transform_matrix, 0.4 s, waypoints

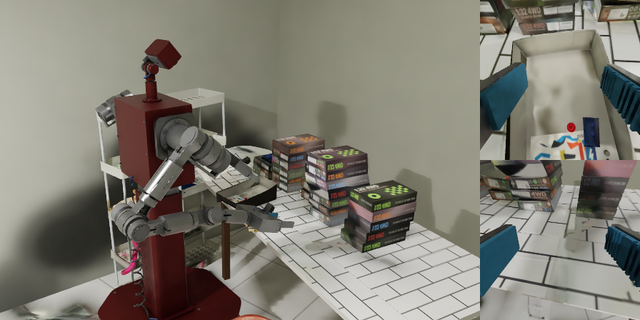R 288 -385 135, 94 1 -35, 1 -100 1, 74. L 480 38 118, 74 -4 -68, -11 -99 -7, 65. Camera -668 -1443 879, 55 76 -34, 81 -59 0
right matrix: 0.353 0.015 0.936 0.288 0.011 -1.000 0.012 -0.385 0.936 0.006 -0.353 0.135; gripper: 0.074
left matrix: 0.669 -0.109 0.736 0.480 -0.123 -0.992 -0.035 0.038 0.733 -0.067 -0.677 0.118; gripper: 0.065

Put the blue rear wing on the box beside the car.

right matrix: 0.353 0.015 0.935 0.288 0.012 -1.000 0.011 -0.383 0.935 0.007 -0.354 0.133
left matrix: 0.675 -0.138 0.725 0.420 -0.100 -0.990 -0.095 0.008 0.731 -0.008 -0.682 0.108; gripper: 0.064
